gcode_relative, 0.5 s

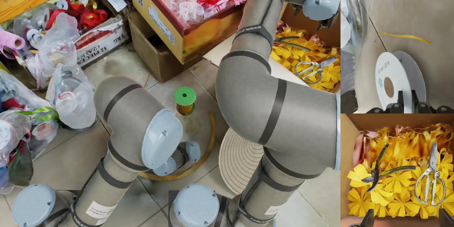R 579 -607 474, 17 -19 -97, -73 -68 0, 87. L 262 21 30, 15 80 -58, -10 -57 -82, 14. Camera -118 -168 1198, 44 2 -90, 1 -100 -2

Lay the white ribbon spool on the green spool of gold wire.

T1 G91 G1 X0.0 Y0.0 Z0.0 A0.0 B0.0 C0.0 S87.6
T2 G91 G1 X0.2 Y-0.7 Z55.9 A10.2 B-1.8 C-0.1 S0.0
